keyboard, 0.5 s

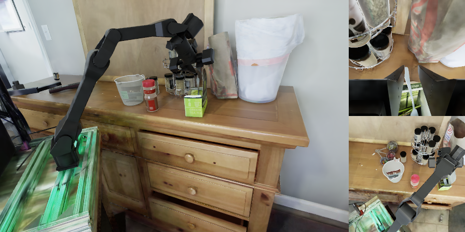R 85 200 814, 42 74 53, 89 -22 -40, 23. Camera 344, -3 45 89, 100 8 0

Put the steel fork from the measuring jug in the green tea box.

> a27 r40 s19 i3 e4 j3 z23
